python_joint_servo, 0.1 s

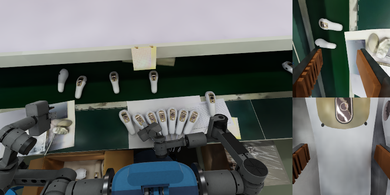R joints -31 99 -88 -150 -82 -112, 346 28 42, 46 25 -85, 49 -87 0, 61. L joints -54 7 -117 -99 105 57, 365 487 366, 60 2 -80, -80 5 -60, 32. Camera 22 14 1124, 46 -1 -89, -6 -100 -2
right.servo_j([-0.538, 1.728, -1.538, -2.626, -1.423, -1.950])
right.gripper.move(0.061)
left.servo_j([-0.946, 0.129, -2.049, -1.734, 1.828, 0.994])
left.gripper.move(0.032)

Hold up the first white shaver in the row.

right.servo_j([-0.544, 1.724, -1.535, -2.630, -1.413, -1.955])
right.gripper.move(0.060)
left.servo_j([-0.938, 0.132, -2.048, -1.727, 1.822, 1.018])
left.gripper.move(0.031)
